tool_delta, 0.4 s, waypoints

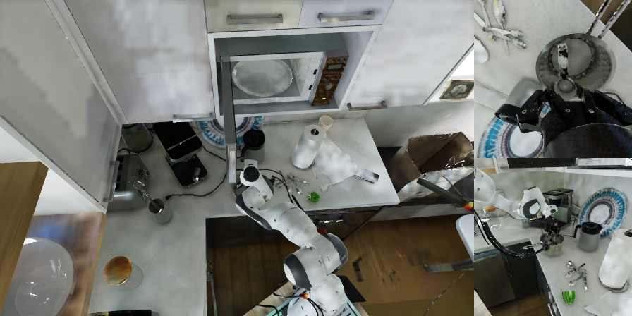R 52 1318 682, -3 92 38, -80 21 -56, 55. Camera 1439, 0 85 53, 100 0 0

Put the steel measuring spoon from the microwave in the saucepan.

R509508552500498501461
